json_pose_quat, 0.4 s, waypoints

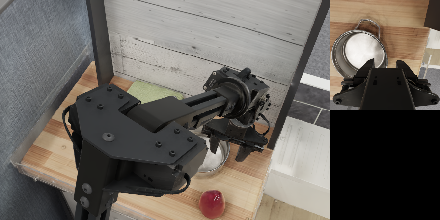R 337 -76 52, 0 7 -100, 7 -99 -7, 33. Camera -20 -119 625, 55 24 -80, 40 -92 0
{"arm": {"position": [0.337, -0.076, 0.052], "rotation": [0.034, -0.999, -0.037, -0.002], "gripper": 0.033}}

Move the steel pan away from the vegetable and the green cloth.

{"arm": {"position": [0.337, -0.074, 0.024], "rotation": [0.035, -0.998, -0.057, -0.001], "gripper": 0.028}}
